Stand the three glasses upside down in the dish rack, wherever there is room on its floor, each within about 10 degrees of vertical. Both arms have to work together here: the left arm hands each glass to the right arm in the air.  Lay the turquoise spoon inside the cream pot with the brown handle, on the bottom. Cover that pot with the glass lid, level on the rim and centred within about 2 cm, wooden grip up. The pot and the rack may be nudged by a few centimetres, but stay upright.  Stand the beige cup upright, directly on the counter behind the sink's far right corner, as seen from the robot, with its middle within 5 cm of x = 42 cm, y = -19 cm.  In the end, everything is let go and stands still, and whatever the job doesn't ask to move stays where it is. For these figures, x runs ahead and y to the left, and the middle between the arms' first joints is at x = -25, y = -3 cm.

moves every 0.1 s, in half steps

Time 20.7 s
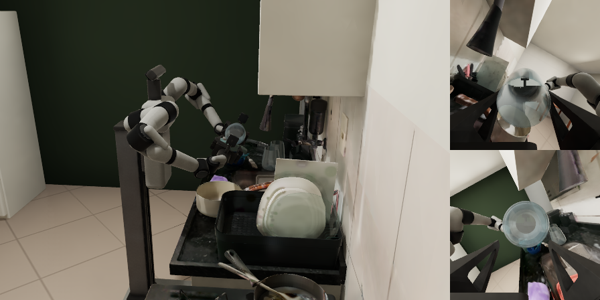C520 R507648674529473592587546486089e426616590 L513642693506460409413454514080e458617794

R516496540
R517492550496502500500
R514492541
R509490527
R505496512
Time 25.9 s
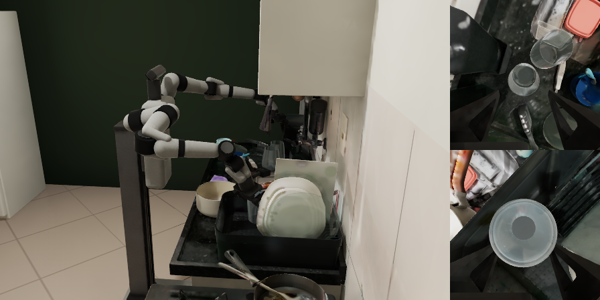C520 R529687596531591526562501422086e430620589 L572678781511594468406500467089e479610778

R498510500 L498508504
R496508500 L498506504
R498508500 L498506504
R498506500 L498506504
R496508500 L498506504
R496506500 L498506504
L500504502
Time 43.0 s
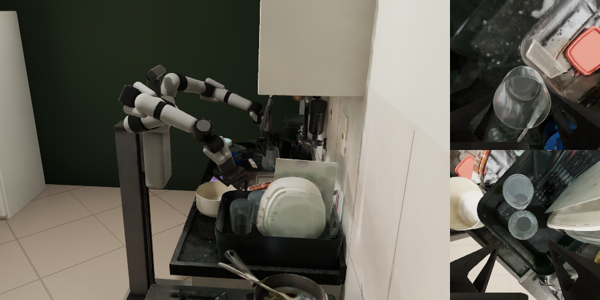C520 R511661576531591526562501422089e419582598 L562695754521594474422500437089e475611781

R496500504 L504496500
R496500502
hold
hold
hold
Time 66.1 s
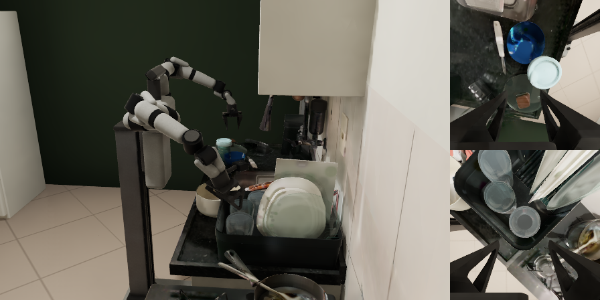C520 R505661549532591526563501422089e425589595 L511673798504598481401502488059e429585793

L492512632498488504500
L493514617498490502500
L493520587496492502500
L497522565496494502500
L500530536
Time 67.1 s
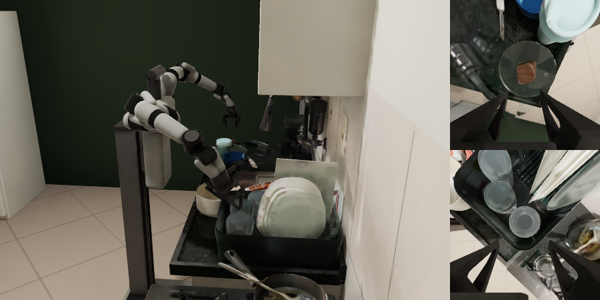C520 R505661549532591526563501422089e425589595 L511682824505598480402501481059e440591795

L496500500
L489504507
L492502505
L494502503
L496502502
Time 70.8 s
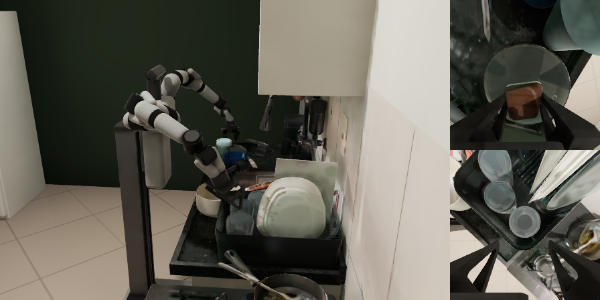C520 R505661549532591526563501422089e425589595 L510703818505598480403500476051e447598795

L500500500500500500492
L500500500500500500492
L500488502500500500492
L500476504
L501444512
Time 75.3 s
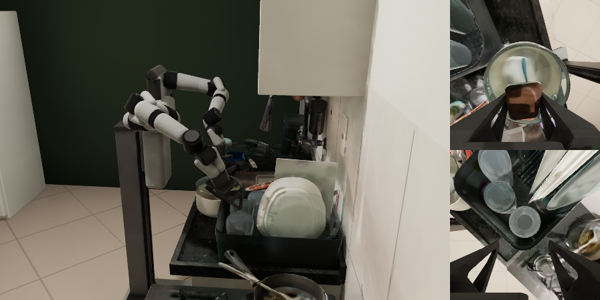C520 R505661549532591526563501422089e425589595 L492679640495597477411506545051e489601728

L504524481
L504516485
L505510487
L501504490
L501500492
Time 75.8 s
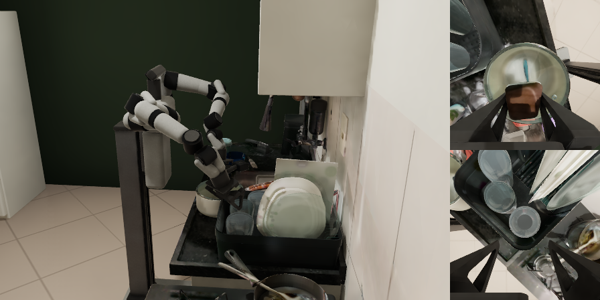C520 R505661549532591526563501422089e425589595 L493683638496597477411507546051e489603726

L502500496
L502500496
L502498496
L502498496
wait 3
L500498498500500500525
L500498498500500500525
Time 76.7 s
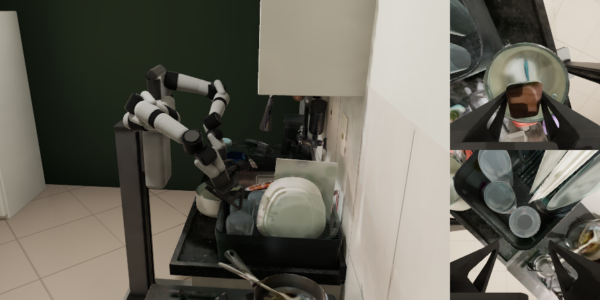C520 R505661549532591526563501422089e425589595 L493683638496597476412508546065e489603726

L500486500500500500518
L502476502
L499446506
L497424512
L500416514
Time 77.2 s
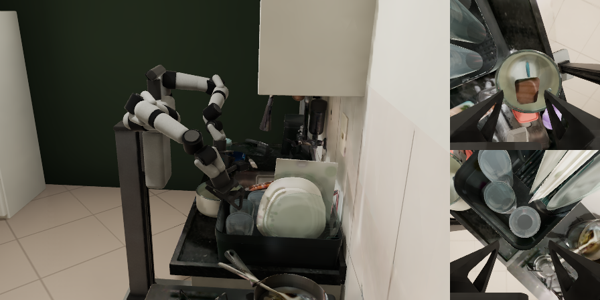C520 R505661549532591526563501422089e425589595 L493670636497596474412509547074e488597728

L502426518
L500450516
L499468512
L493488511
L495496509
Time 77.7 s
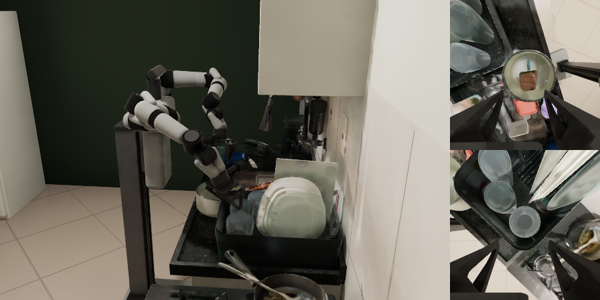C520 R505661549532591526563501422089e425589595 L494660638497597474412510546074e486590730

L495500509
L495502509
L495502509
L493502507
L497500506
L498500504
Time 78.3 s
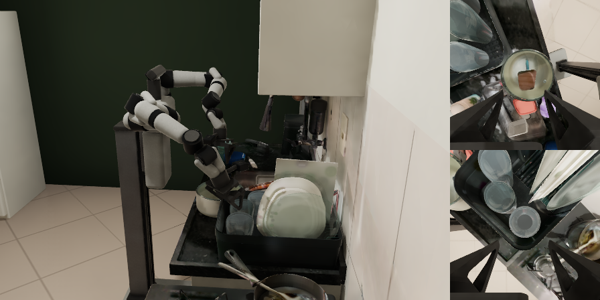C520 R505661549532591526563501422089e425589595 L493660638496597475412509546074e486590730

hold
hold
hold
hold
hold
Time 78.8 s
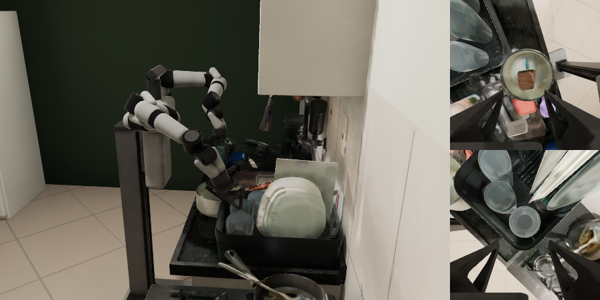C520 R505661549532591526563501422089e425589595 L493660639496597475412508546074e486590730

hold
hold
hold
hold
hold
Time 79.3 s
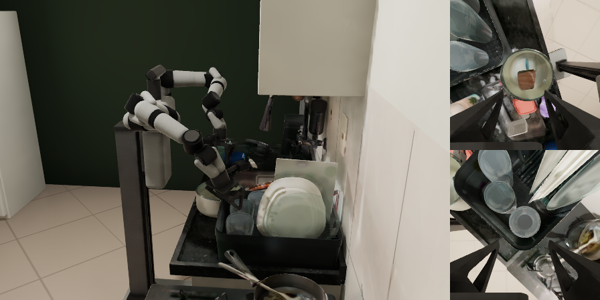C520 R505661549532591526563501422089e425589595 L493660639496597475412508546074e486590730

hold
hold
hold
hold
hold
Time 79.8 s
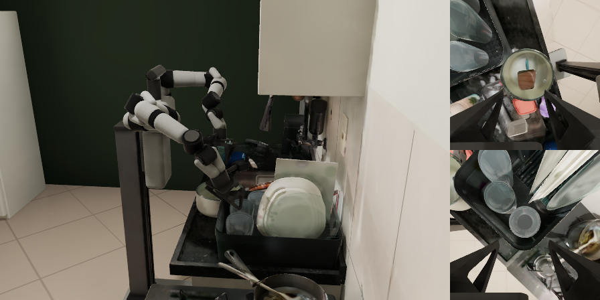C520 R505661549532591526563501422089e425589595 L493660639496597475412508546074e486590730

done
